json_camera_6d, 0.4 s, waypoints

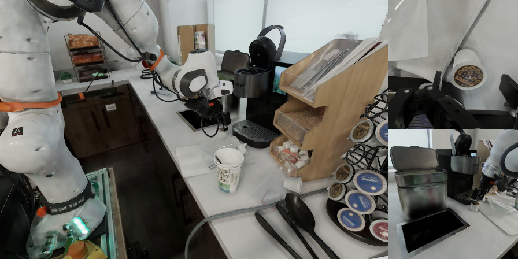R 116 -13 851, 29 74 60, -57 -37 73, 75. Camera 480, -8 -87 -49
{"arm": {"position": [0.116, -0.013, 0.851], "rotation": [-0.765, 0.560, -0.319, -0.574, -0.366, 0.733], "gripper": 0.075}}

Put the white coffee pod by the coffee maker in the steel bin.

{"arm": {"position": [0.121, 0.001, 0.862], "rotation": [-0.765, 0.560, -0.318, -0.574, -0.367, 0.732], "gripper": 0.075}}
